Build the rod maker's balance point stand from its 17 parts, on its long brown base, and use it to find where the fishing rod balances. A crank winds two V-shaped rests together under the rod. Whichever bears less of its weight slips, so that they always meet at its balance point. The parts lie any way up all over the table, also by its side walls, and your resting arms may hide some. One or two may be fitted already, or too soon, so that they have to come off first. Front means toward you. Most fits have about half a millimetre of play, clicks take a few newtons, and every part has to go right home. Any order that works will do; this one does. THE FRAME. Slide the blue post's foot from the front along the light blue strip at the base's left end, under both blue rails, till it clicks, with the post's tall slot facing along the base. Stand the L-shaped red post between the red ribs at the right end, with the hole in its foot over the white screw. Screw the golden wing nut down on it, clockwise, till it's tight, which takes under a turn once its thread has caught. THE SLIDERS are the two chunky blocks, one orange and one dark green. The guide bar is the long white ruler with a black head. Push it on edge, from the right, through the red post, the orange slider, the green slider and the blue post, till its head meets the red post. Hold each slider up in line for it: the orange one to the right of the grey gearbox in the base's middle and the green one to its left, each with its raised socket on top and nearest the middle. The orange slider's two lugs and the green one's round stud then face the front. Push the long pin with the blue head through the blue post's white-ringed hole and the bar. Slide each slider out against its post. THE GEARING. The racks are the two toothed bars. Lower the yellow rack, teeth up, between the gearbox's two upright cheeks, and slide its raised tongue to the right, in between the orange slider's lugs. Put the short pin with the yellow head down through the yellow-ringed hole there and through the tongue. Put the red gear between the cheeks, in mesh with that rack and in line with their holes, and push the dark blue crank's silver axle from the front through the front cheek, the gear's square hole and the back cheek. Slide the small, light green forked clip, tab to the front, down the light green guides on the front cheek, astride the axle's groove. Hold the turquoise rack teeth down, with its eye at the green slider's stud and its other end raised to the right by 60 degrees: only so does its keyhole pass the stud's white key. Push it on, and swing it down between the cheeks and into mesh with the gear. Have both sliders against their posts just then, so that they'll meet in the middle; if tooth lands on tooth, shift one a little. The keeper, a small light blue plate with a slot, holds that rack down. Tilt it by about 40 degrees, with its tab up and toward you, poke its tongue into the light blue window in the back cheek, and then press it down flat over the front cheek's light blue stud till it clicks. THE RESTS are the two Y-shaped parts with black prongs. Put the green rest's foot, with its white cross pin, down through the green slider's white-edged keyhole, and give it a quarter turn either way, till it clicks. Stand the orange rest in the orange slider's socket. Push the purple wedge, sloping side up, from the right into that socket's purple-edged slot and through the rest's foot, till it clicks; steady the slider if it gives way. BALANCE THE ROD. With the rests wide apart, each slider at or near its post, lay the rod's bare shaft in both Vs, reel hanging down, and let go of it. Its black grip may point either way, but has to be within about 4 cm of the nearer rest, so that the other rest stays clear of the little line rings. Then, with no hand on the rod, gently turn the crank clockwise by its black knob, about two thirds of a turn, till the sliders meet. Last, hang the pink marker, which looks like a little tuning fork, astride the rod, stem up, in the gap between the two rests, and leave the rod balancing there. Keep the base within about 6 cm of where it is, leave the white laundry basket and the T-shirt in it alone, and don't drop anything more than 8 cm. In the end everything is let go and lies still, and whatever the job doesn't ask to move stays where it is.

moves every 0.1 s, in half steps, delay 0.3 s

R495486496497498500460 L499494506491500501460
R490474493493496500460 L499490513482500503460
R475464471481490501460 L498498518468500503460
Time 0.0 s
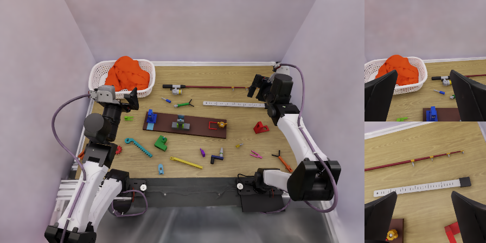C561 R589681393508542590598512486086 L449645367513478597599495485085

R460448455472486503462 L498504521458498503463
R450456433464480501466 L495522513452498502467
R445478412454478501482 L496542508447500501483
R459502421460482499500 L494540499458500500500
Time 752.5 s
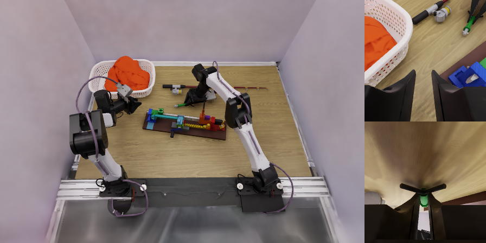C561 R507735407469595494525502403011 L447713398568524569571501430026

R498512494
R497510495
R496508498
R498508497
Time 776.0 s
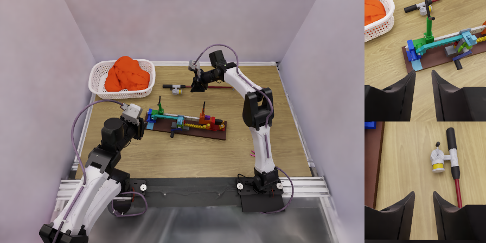C561 R515712418417555509509497600028 L461687354539533586591501458026

R535462559529488516500 L500494503
R543470553528490515500 L500492503
R544472552529488516500 L501494502
R549470561532488517500
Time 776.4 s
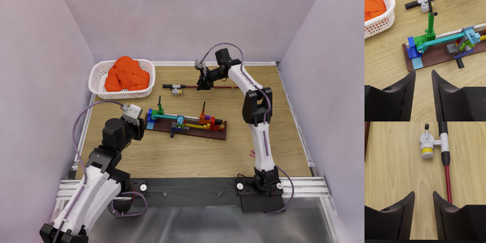C561 R522715423417556508507496600028 L460689354537534586592501460026

R535466556530488518500
R536472550527490517500
R527470545527490517500
R521466544530490518500
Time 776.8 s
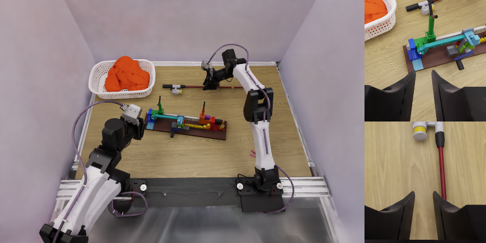C561 R531720427418556507505496600028 L460688354537533587592501460026

R516466543530492518500
R514462544528492519500
R510456545530494518500
R502458545530494518500
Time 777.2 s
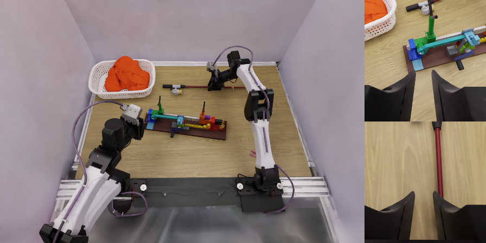C561 R538725429418557505504496600028 L460688354537533587592501460026

R496460540527494517500
R492464540527494517500
R492468540526496519500
R493466542527496517500
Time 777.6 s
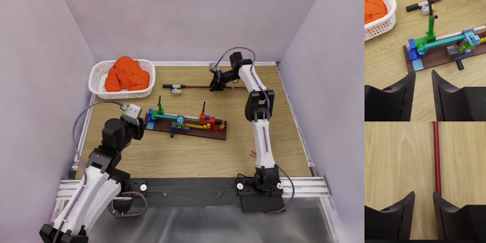C561 R541727430417556505503494600028 L460688354537533587592501460026

R491458543528496519500
R493454545530496518500
R493454545530496518500
R493454545530496518500
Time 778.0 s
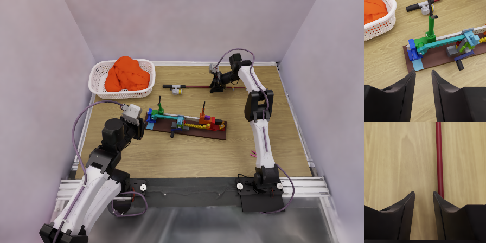C561 R541729430417556504502496600028 L460688354537533587592501460026

R493454545528498519500
R493454545528498519500
R493458542527498517500
R493460535524498513500
R493466527520498508500
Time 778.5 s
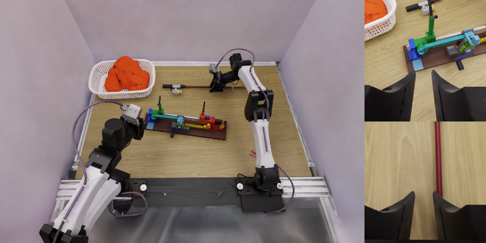C561 R540728431416554505502493600028 L460688354537533587592501460026

R491472519515498504500
R495478513511498502500
R496480508507498500500
R499484506
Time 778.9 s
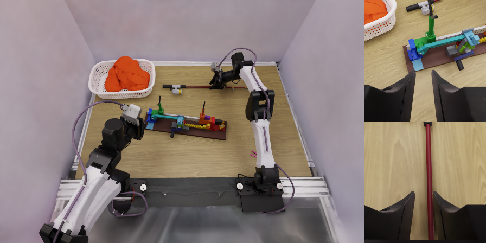C561 R540726434413549508502487599028 L460688354537533587592501460026

R498486504
hold
R501510492494502499500
R503512493
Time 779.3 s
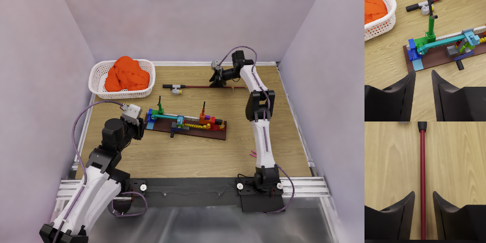C561 R540723436413548510502482598028 L460688354537533587592501460026

R503512493
hold
R501490504
R501486504
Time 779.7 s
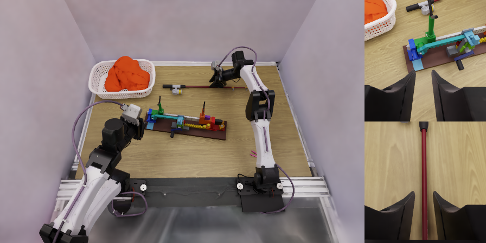C561 R540725435413548509501484599028 L460688354537533587592501460026

R501486504
R501488504
R502496503
hold
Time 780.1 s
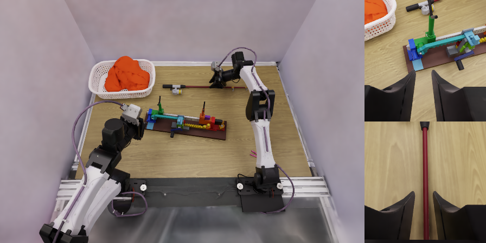C561 R540724435413548510502484599028 L460688354537533587592501460026

R500506500
R500506500
R500506500
R493514500499498498500
